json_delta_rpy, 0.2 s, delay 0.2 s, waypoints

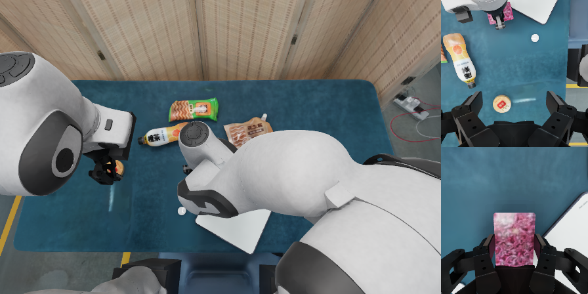R 384 61 50, 1 -1 -100, 23 -97 1, 51. L 332 245 317, 0 -3 -100, -100 0 0, 85. Camera 156 -12 867, 37 3 -93, 5 -100 -1

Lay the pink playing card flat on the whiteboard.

{"right": {"position": {"x": -49.9, "y": -30.2, "z": 8.6}, "rotation": {"roll": 0.4, "pitch": 0.2, "yaw": -0.7}, "grip": 0.13}}
